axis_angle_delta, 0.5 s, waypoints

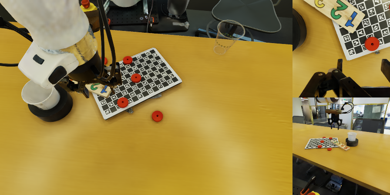R 670 -23 131, -2 5 -100, -15 99 5, 64. Camera 894 95 543, -44 1 -90, 1 100 1

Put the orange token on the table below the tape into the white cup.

position: 2.0 14.2 -7.1; rotation: -0.80 -0.40 0.45 3.3
